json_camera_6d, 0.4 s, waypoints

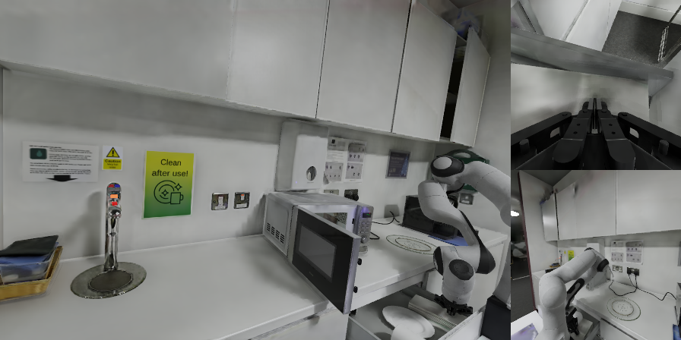R 830 600 1053, 32 77 55, 77 13 -63, 1. Camera 489, 10 -99 -10
{"arm": {"position": [0.830, 0.600, 1.053], "rotation": [0.557, -0.625, 0.548, 0.765, 0.129, -0.631], "gripper": 0.001}}

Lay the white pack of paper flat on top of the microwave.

{"arm": {"position": [0.812, 0.574, 1.058], "rotation": [0.385, -0.654, 0.651, 0.839, -0.045, -0.542], "gripper": 0.045}}
